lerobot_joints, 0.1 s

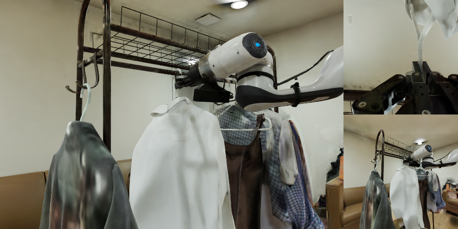R joints 118 -48 -91 -83 -122 138 77, 842 -81 939, 94 -31 -14, 32 95 0, 8. Camera 335 580 803, 63 -77 4, -77 -64 -2
{"j1.pos": 118.3, "j2.pos": -47.8, "j3.pos": -90.9, "j4.pos": -83.1, "j5.pos": -121.8, "j6.pos": 137.9, "j7.pos": 76.7, "grip.pos": 9}

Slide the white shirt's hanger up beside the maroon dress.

{"j1.pos": 112.2, "j2.pos": -47.0, "j3.pos": -89.4, "j4.pos": -85.2, "j5.pos": -121.4, "j6.pos": 137.5, "j7.pos": 77.2, "grip.pos": 0}
